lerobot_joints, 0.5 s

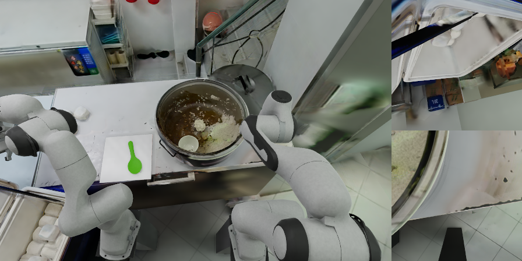R joints 6 -35 -9 -156 -6 121 47, 344 -323 577, -1 0 -100, -1 -100 0, 46. L joints 31 49 34 -79 21 67 103, 197 817 516, -87 -36 -33, 30 -93 22, 78. Camera -165 -37 1478, 50 0 -86, 4 -100 2
{"right_j1.pos": 6.0, "right_j2.pos": -35.5, "right_j3.pos": -8.5, "right_j4.pos": -156.2, "right_j5.pos": -5.9, "right_j6.pos": 120.8, "right_j7.pos": 47.3, "right_grip.pos": 59, "left_j1.pos": 31.2, "left_j2.pos": 48.7, "left_j3.pos": 34.1, "left_j4.pos": -78.8, "left_j5.pos": 20.8, "left_j6.pos": 66.7, "left_j7.pos": 103.3, "left_grip.pos": 100}

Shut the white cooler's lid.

{"right_j1.pos": 6.0, "right_j2.pos": -35.5, "right_j3.pos": -8.5, "right_j4.pos": -156.2, "right_j5.pos": -5.9, "right_j6.pos": 120.8, "right_j7.pos": 47.3, "right_grip.pos": 60, "left_j1.pos": 35.0, "left_j2.pos": 63.5, "left_j3.pos": 32.6, "left_j4.pos": -60.3, "left_j5.pos": 35.1, "left_j6.pos": 63.6, "left_j7.pos": 125.9, "left_grip.pos": 100}
